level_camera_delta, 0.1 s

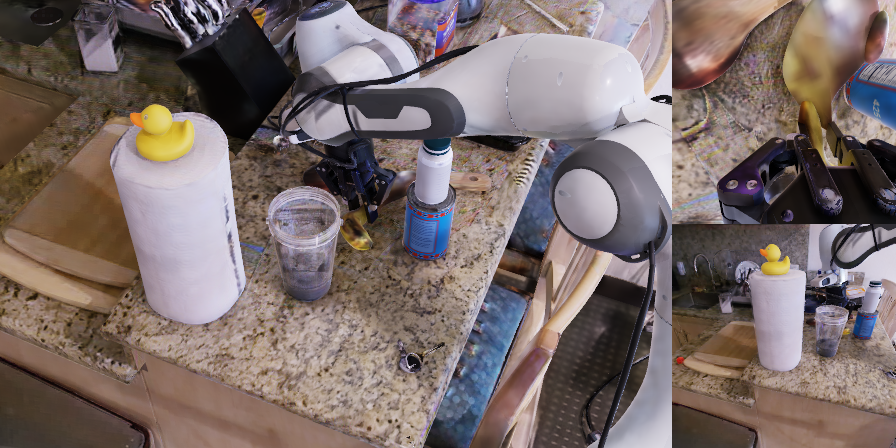R 43 932 903, 18 97 -14, 83 -23 -51, 27. Camera 983, 0 73 69, 100 0 0

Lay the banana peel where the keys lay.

R499518497502505499473
